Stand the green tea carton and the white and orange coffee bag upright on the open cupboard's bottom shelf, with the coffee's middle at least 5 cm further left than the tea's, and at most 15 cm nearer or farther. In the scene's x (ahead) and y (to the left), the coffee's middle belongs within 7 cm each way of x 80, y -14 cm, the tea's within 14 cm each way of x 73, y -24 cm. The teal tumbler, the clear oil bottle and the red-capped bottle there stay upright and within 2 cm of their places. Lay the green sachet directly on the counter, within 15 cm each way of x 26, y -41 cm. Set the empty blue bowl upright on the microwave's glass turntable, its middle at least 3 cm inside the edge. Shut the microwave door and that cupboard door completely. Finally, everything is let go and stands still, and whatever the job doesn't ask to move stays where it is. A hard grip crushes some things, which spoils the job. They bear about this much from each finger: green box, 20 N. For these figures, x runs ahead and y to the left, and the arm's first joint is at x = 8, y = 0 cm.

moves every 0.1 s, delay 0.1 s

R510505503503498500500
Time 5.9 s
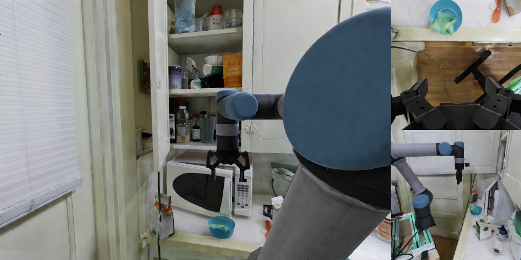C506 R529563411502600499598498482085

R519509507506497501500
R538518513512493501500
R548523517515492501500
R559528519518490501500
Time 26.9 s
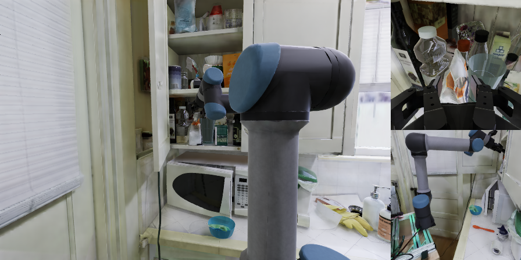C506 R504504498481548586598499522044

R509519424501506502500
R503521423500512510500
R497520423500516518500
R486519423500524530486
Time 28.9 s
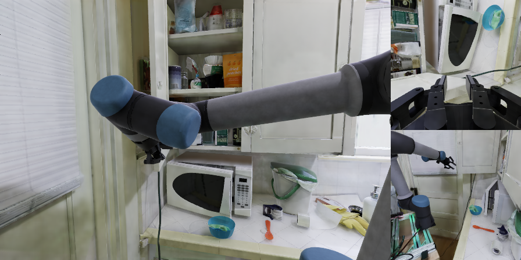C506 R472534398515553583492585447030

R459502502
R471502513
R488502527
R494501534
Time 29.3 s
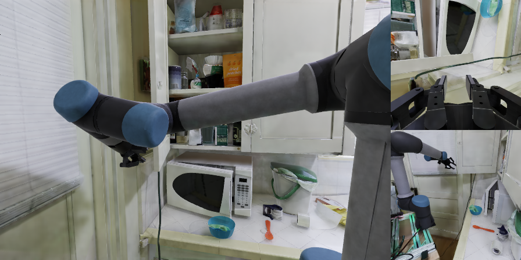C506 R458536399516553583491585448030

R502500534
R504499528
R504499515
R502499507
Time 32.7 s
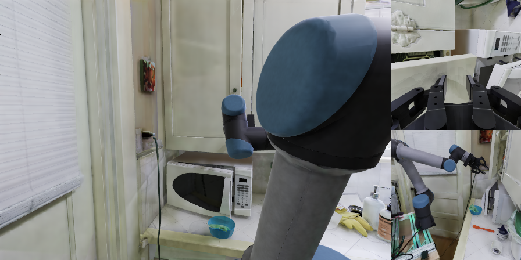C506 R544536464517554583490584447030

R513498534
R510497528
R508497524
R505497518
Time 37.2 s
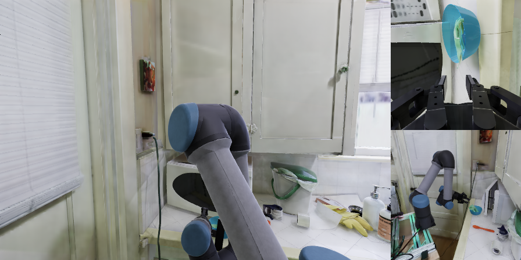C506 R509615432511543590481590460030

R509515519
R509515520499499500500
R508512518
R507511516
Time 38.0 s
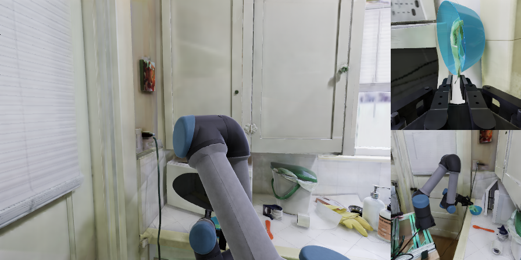C506 R513621441510543590481589459007

hold
hold
R500492498
R500483497
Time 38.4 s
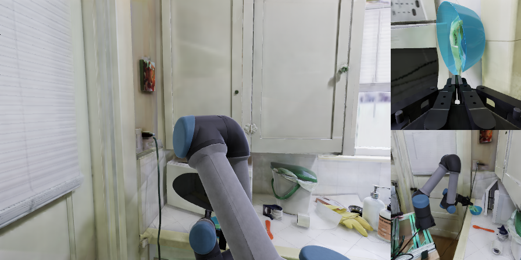C506 R513621441510543590482589459002

R499469495
R499463494
R498462493
R499467493
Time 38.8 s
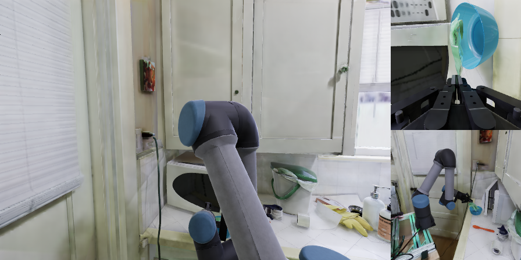C506 R512611440510543590482589459002

R499480495
R500491497
hold
hold
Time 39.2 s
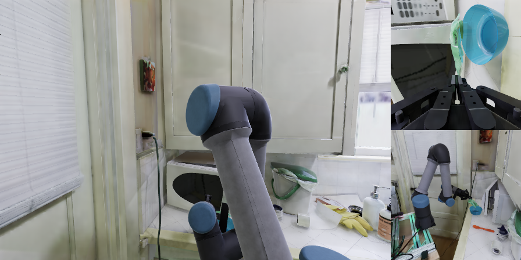C506 R512605439510543590482589459002

hold
R509498500501506501499
R518495501501512502499
R538492502503524504499
R550490503504531504499
R566492504505535505499
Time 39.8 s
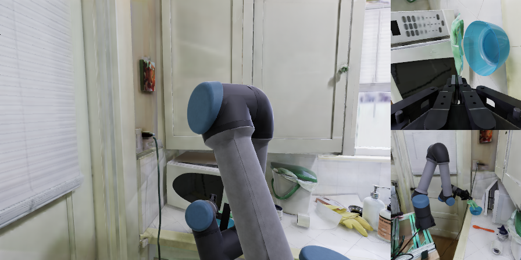C506 R521603439526542587472589465002

R572493505504534504499
R577498506503529504499
R576501506503525504499
R576507505503520503499
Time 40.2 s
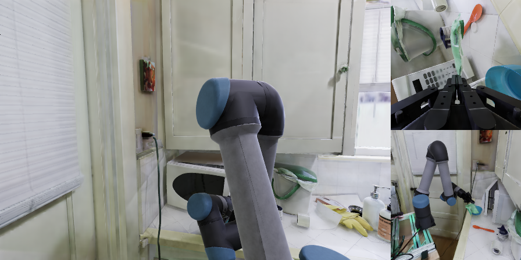C506 R546602440556540572457589484002

R575509505502517502499
R575512505501515502499
R575512505501514502499
R571515504502513502499
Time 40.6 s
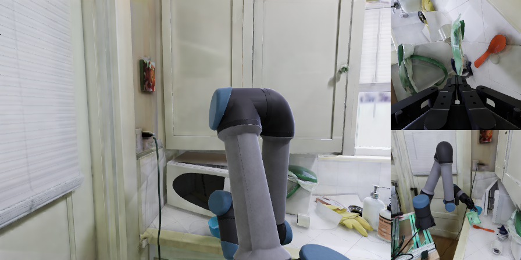C506 R573605442569541560452588496002

R567516504501512501499
R556523503501508501499
R549527503500505500499
R538530502
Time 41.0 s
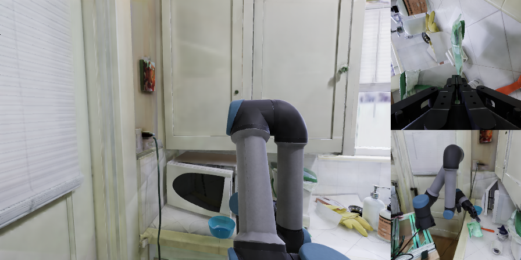C506 R596611443576541551451587504002

R533528502
R519522501
R510517500
R502508500
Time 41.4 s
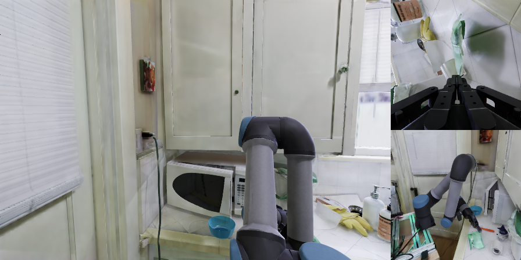C506 R606620444576541550451587504002

R502504500
hold
hold
R501500501500500500523
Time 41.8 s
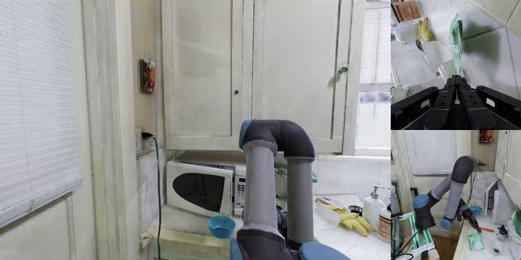C506 R606622444576541550451587504002

R501500501500500500523
R494500503500500500523
R487499505500500500510
R480492507
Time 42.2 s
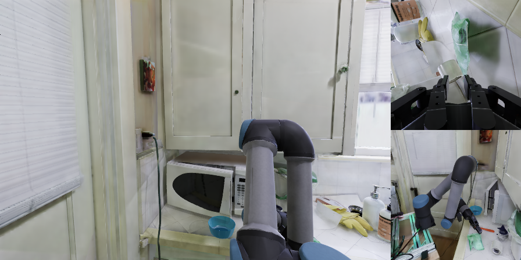C506 R605622444576541550451587504025

R479485507
R474470507
R469461508501500501500
R458464506504500506500
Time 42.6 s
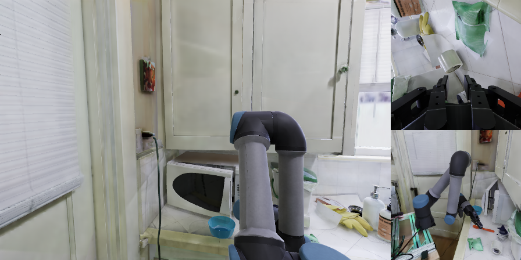C506 R597616447576541550451587504025

R452476504506501509500
R439493500508502515510
R432500498510503518510
R425506497512503522510
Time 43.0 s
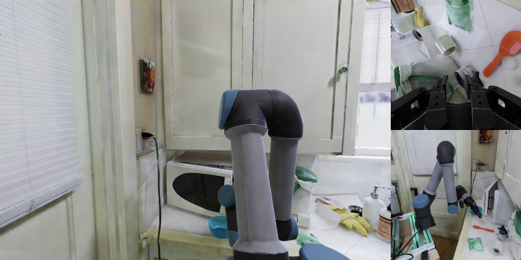C506 R579609448571547552440579510030

R425506498512503522500
R424506498512502522500
R423505497512503521500
R423506497512503521500
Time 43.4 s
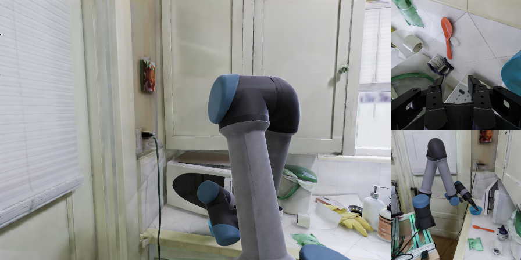C506 R553611447559557557422558523036

R423506498511503522500
R427506498511502521500
R430505498510502520500
R445504498508502515500
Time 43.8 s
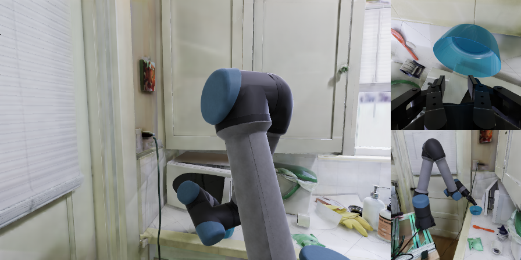C506 R526614446545562564411532533036

R458503498506502512500
R479502498503501506500
R490502499
hold
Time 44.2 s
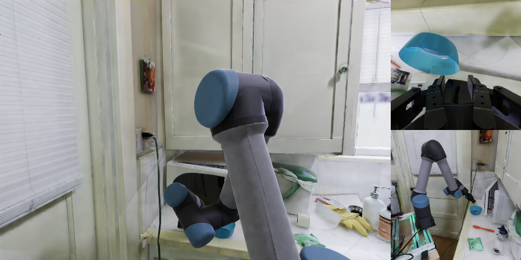C506 R513615446539563567408517536036

hold
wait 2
R501507506
R503514512
R505518516
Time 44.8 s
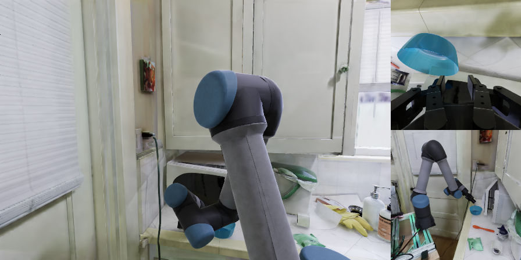C506 R513616447538563567408517536036

R506517514
R506515511
R506515510
R504509506500500500465
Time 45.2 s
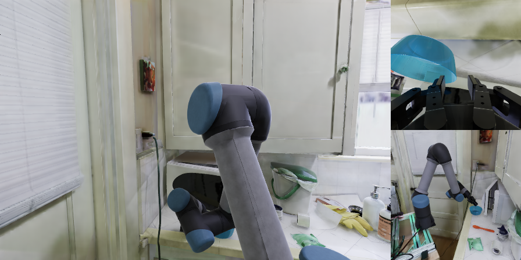C506 R515622452538564567408517536036

R502505504500500500465
R501500501500500500466
R501500501500500500482
hold
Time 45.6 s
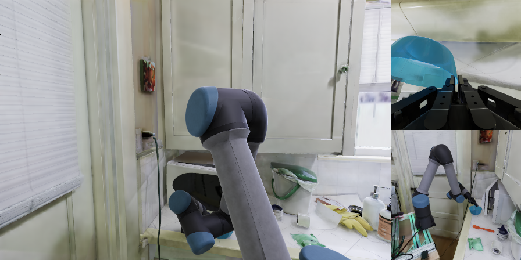C506 R515624453538564567408517536005

hold
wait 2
R503493493
R505486487
R521485483
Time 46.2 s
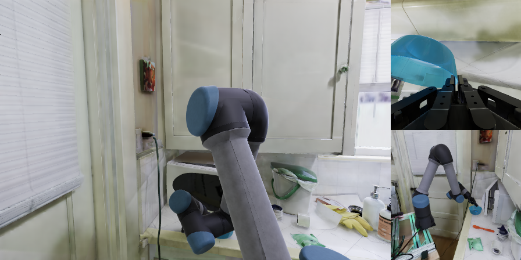C506 R516623452538564567408517536005

R535489484
R548496490
R549500497
R545505508
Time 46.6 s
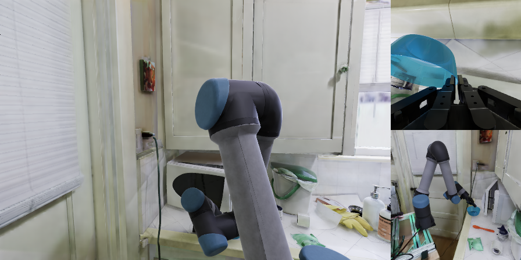C506 R528619447538564567408517536005

R539508513
R524511512
R514513506
R504509502
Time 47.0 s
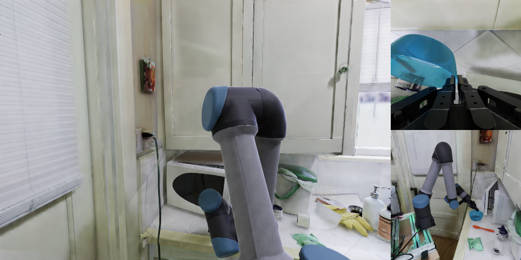C506 R541622451538564567408517536005

R502504501
hold
hold
R500500500500500500526
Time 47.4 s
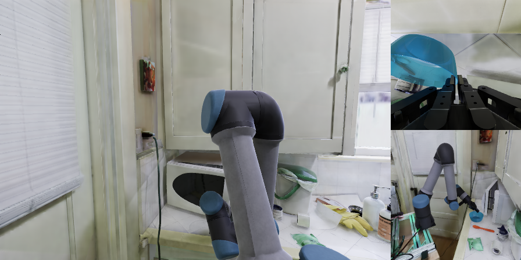C506 R541624451538564567408517536005

R500500500500500500526
R497490496500500500526
R495480492500500500513
R489466492
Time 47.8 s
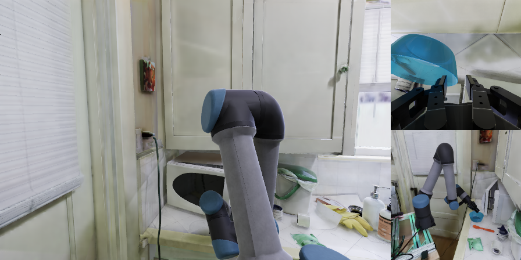C506 R541622450538564567408517536030

R486460495
R476448504
R469441510
R467433517500501501500
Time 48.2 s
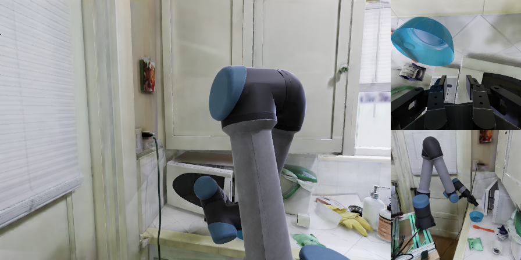C506 R535608450538564567408518536030

R470432518499502503500
R483430524496504508500
R492431527493505512500
R506435531490507516500
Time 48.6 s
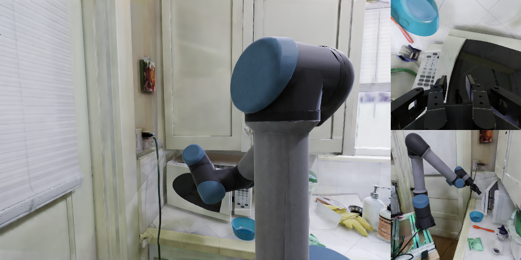C506 R526584457537568563409514538030

R512440531490508517500
R518456533492507514500
R518469534494505510500
R519491536497502505500
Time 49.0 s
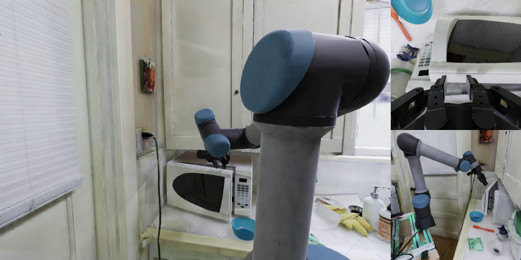C506 R531565468528581551411502545030

R519502537
R515516528
R510519519
R505522509
